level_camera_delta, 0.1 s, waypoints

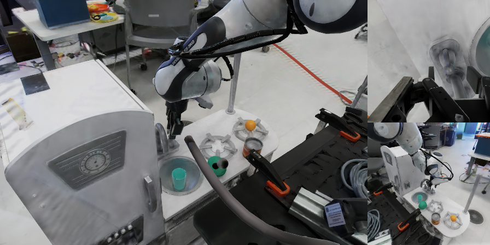R -45 603 668, -17 98 -2, 21 1 -98, 49. Camera 685, 0 64 77, 100 0 0

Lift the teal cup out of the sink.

R540487446491481522521
